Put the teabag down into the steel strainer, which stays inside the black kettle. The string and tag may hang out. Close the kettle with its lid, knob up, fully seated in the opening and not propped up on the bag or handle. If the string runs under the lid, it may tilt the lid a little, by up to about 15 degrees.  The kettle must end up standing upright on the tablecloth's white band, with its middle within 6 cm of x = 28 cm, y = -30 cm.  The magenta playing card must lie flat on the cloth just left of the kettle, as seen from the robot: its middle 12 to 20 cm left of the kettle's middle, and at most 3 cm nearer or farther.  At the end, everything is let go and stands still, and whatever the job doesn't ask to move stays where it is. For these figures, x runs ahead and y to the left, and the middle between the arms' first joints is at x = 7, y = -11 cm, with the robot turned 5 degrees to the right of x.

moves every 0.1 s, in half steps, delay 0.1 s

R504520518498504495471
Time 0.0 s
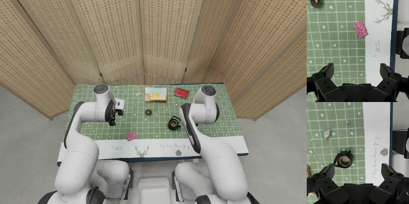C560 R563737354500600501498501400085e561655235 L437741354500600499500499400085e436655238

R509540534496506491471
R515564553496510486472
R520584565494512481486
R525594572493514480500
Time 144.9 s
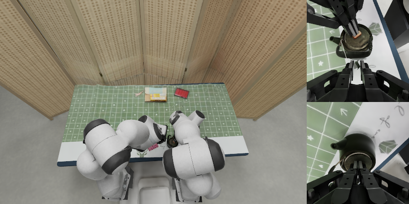C560 R541796335464591478551499414001e536651276 L522797336545589491480500402012e456650288

R504510497502490496499
R504510497502490496499
R504510497502490496499
R504510497502490496499
R504510497502490496499 L497494496
R504510497502490496499 L495490493
R504510497502490496499 L495490493
R504510497502490496499 L492484489
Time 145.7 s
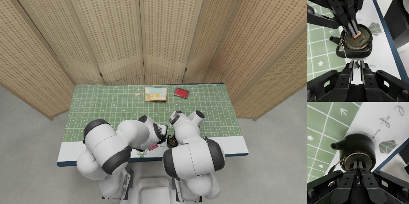C560 R541796335464591478551499414001e536651276 L522797336545589491479501402012e456650288

R504508497502490496499 L489480487
R504508497502490496499 L489480487
R504508497502490496499 L486476483
R504508497502490496499 L484474483
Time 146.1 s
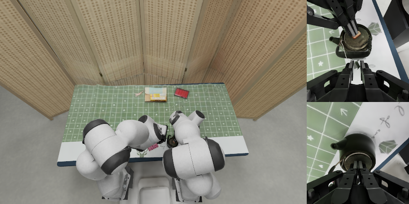C560 R541796335464591478551499414001e536651276 L522796336545589491479500402012e455650288

R504508497502490496499 L484476483
R504510497502490496499 L484474483
R506510497502490496499 L483472482
R506510497502490496499 L482472483
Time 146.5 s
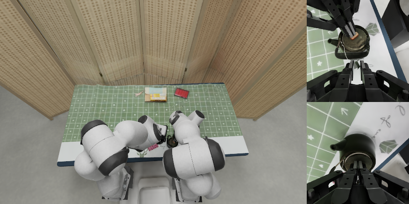C560 R541796335464591478552499414001e537651276 L521795335545589490478500402012e454650287

R509510496502490496499 L482470483
R509508496502490496499 L480468482
R511508497502490496499 L481470485
R511508497503490495499 L481470485
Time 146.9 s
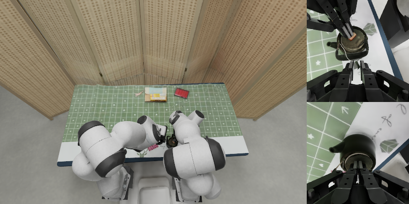C560 R540796335464590477552499414001e537651277 L520794333544589490478499402012e451649286

R511508497503490495499 L481470485
R511508497503490495499 L482474488
R511508497503490495499 L482472488
R511508497503490495499 L480472487502496496493
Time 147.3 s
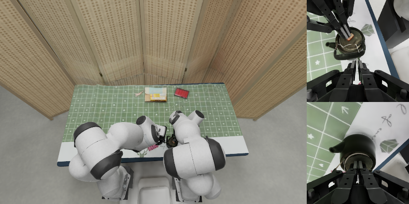C560 R540796335464590477552499414001e537651277 L519792332545589489478499402004e448648284

R511508497503490495499 L482476488
R511508497503490495499 L482480491
R511508497503490495499 L500500500500500500500
R511508497503490495499 L500500500
